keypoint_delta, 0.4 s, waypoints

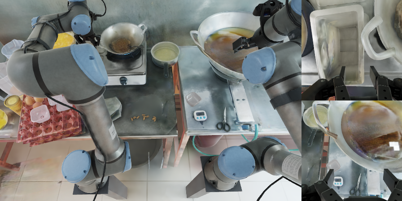R 362 496 544, 0 88 48, 100 -2 2, 88. L -363 694 811, -12 99 9, 99 12 -3, 46. Camera 930, -2 84 54, 100 3 0

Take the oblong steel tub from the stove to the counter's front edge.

L500550505489498500509501499
